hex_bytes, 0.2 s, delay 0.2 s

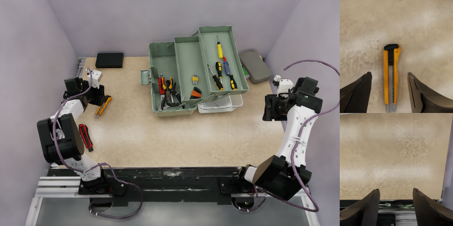R 421 756 401, -1 88 48, 100 0 1, 46. L -354 871 579, 22 62 75, 95 5 -32, 53. Camera 972, 0 88 48, 100 0 0

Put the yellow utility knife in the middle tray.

8008008008008008007CB7E17C37F880D8107F36C8
